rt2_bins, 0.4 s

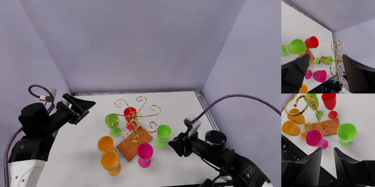R 182 -150 281, 69 60 -41, 57 -80 -21, 29. L 309 222 378, 88 -43 -22, -7 -56 83, 79. Camera -51 6 831, 69 -3 -72, -5 -100 0

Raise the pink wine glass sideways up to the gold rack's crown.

0 104 193 82 106 114 188 165 151 111 154 66 149 90 0
